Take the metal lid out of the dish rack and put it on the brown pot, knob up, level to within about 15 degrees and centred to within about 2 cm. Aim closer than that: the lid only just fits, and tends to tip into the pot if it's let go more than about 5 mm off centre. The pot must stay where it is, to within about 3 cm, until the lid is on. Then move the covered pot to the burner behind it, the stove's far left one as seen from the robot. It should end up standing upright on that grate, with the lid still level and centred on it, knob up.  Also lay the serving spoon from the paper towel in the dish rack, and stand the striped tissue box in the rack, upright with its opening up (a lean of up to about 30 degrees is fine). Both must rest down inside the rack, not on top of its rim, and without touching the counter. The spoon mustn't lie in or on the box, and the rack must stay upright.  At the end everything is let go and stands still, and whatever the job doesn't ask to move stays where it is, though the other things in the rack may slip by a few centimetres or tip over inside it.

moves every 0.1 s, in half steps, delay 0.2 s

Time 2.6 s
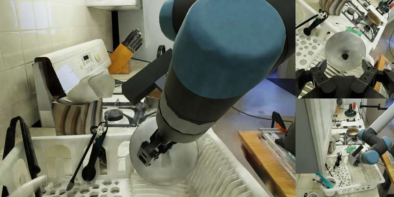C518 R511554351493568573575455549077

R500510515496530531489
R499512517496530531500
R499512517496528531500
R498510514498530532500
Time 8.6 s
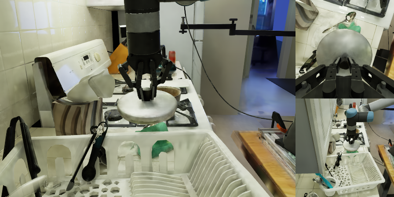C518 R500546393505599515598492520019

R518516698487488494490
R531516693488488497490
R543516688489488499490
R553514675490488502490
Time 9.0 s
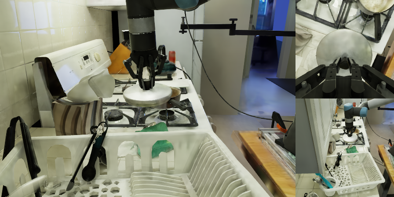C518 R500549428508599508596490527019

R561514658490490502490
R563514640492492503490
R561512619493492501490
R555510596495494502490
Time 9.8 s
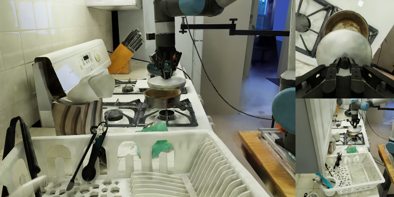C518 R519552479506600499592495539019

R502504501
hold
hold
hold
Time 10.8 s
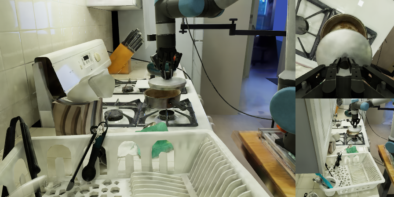C518 R520554483506600498592495539019

R490504526
R486506531
R487504532
R490510526
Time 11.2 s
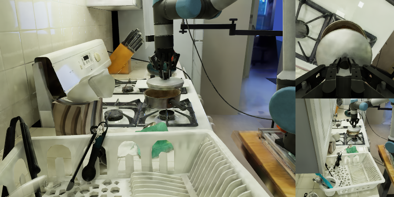C518 R518555487506600498592495540019

R493516519
R496522509
R497524505
R501522503
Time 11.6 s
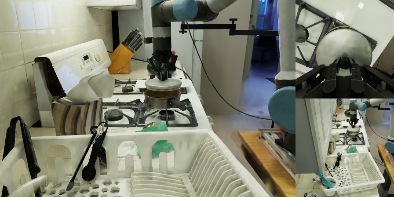C518 R516557491506600499592495540019

R501518503
R502516501
R500516500
R502516501
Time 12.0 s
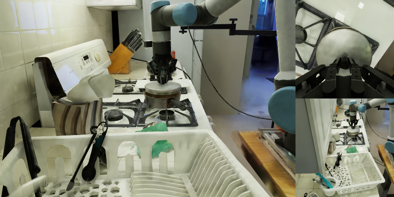C518 R516561492505600499592495540019

R502516501
R502510501
R500506500
hold
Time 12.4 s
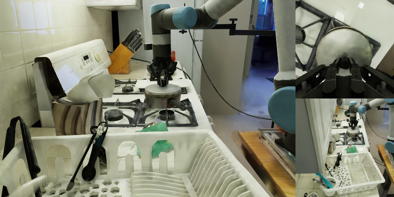C518 R516564492505600499592495540019

hold
R500500500502500501525
R500500500502500501525
R500500500500500500525
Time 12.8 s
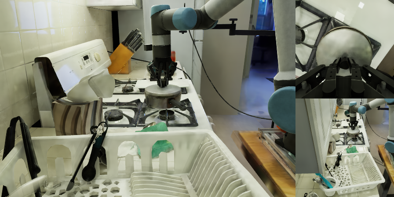C518 R516564492505600499592495540019

R500498500500500500517
R500498500500500500505
hold
hold
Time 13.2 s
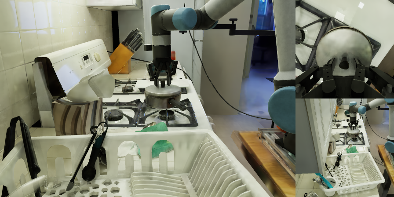C518 R516565492505600499592495540044

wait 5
R500486500
R500476500
R500470500
R501470498
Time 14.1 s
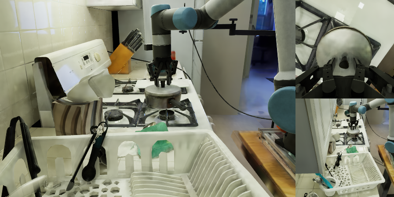C518 R516563492505600499592495540044

R502468496
R501466494
R501472494
R503474488
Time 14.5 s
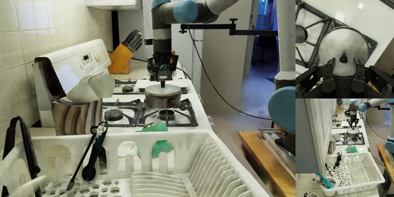C518 R516558491505600499592495540044

R506476483
R506480483
R502490490
R500498496
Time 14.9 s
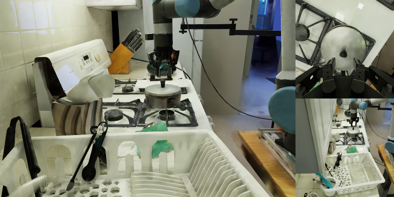C518 R517553490505600499592495540044

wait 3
R502504496
R504508495502502505500
R509516491506504511500
R512522488509506519500
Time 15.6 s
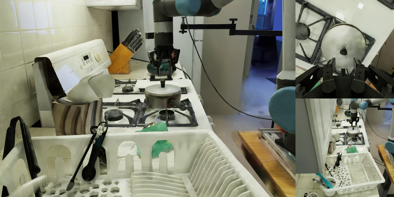C518 R518553489505600499592496540044

R517526482511506525500
R522526477513508528500
R525526470516508532500
R528524464518506533500
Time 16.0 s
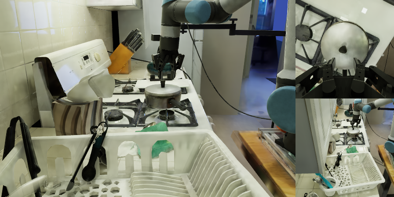C518 R519556486495600504593503537044

R531522457518506533500
R533516453518504533500
R533512449517504530500
R531508448518502528500
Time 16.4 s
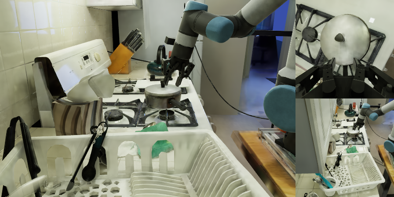C518 R524560480475596515592518535044

R528506449517502525500
R525504456515502520500
R519500465510502516500
R512500479507502510500
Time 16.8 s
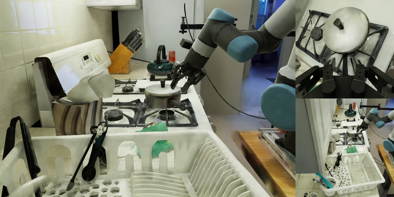C518 R529562470459588525588531536044

R506500492
hold
hold
hold
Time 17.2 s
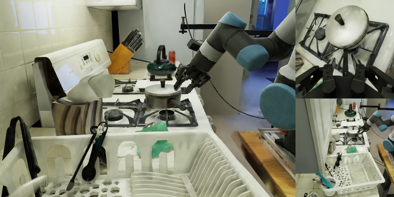C518 R532562465453583530586536537044

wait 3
R496512503500500500492
R491522505500500500492
R489526506500500500493
R489526506
R489528506499502497500
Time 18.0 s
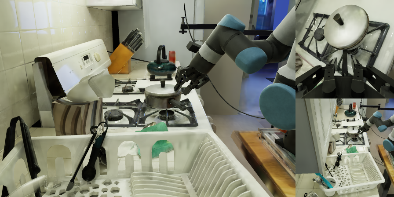C518 R531564466453583530586536537036

R486530507
R487526505
R486524507
R485526508
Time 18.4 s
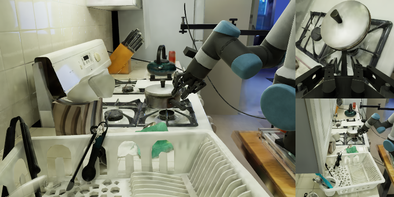C518 R529569467454583530587535535036

R488520507
R489518506
R489518506
R489518506
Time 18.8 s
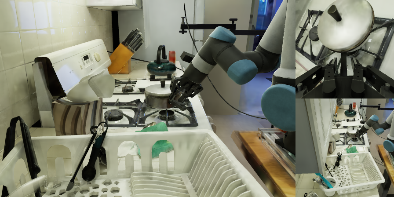C518 R527573469454583530587535535036

R489516506
R489514506
R489514506
R491512505
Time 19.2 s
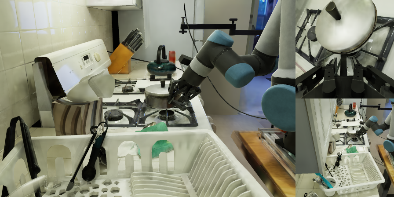C518 R525577470454583530587535535036

R491512505
R494508504
R496504500
hold
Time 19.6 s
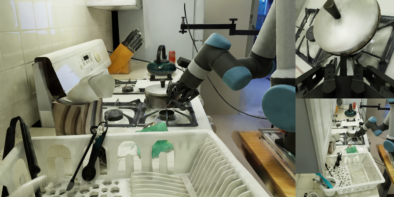C518 R524579471454583530587535535036

R498500499502500501464
R498500499502500501464
R498500499500500500466
R498500499500500500480
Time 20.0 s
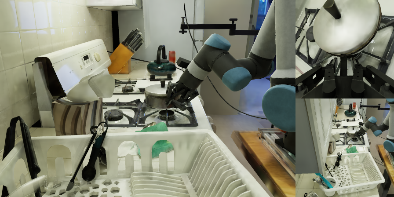C518 R524579471454583531587535535028

R500500500500500500485
R500500500500500500485
R500500500500500500485
hold
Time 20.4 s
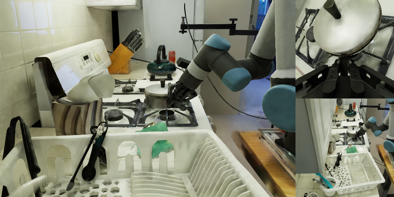C518 R523579471454583531587535535015

hold
hold
hold
R500488500
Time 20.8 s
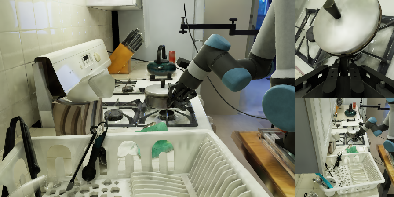C518 R523579471454583531587535535015

R500476500
R500476500
R499474502
R499470502
R498472504
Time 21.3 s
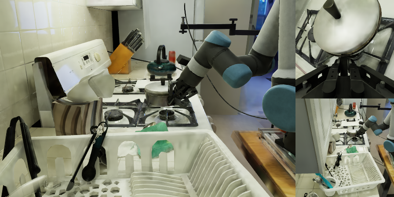C518 R524576470454583531587535535015

R498484504
R498494504
R498496504
R498496504
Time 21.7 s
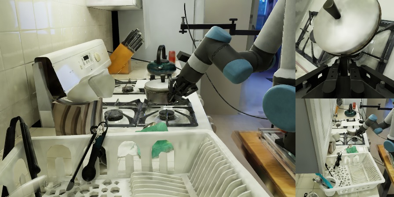C518 R524573470454583531587535535015

R499496502
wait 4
R480500506
R424498511498498499490
R350498509498496499490
R288504492498494499490
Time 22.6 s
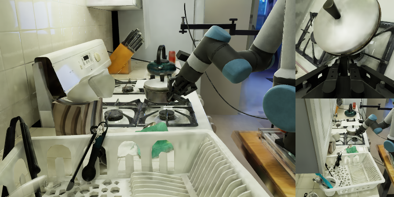C518 R521572471454583531587535535015

R264512463499494502490
R283518441499494502490
R350516443
R431512468
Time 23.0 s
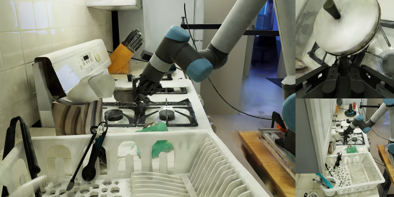C518 R485573469452583529585536538015

R484508488
R502506496
R502504496
R501504498
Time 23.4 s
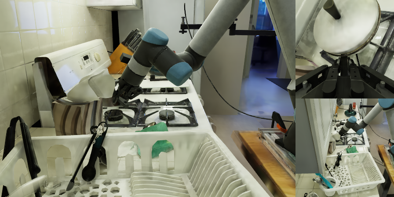C518 R471574464452583528585536539015

R501504498
R501504498
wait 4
R503512499
R504524500
R504522500
R502516501
R501510503
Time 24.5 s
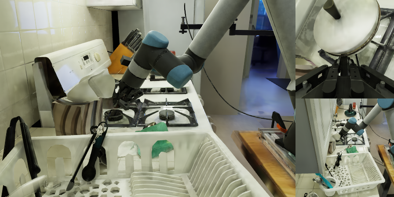C518 R471576463452583528585536539015

R501514503
R501512503
R501508503
hold
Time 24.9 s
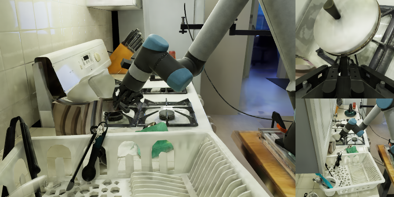C518 R472579463452583528585536539015

R499500502499500502523
R499500502499500502523
R499500502500500500523
R502500501500500500514
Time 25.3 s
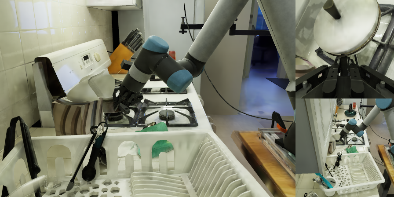C518 R471580463451583528585536539019

hold
hold
hold
hold
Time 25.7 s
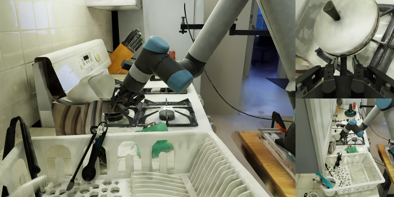C518 R472580463451583528584537539038

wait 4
R506490496
R511480494
R512478493
R512478493
R515476492
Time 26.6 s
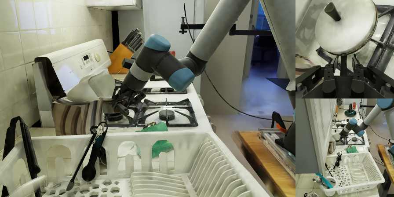C518 R473578463451583528584537539038

R518472491
R514478493
R514478493
R515476492
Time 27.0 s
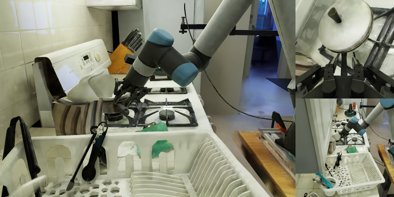C518 R475574461451583528584537539038

R518472491
R514478493
R514480493
R515478492
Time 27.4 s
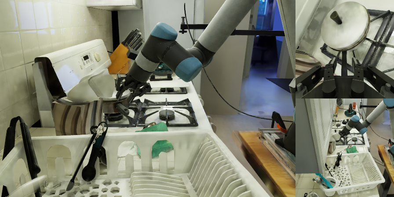C518 R478569460451583528584537539038

R512482493
R506492496
hold
hold
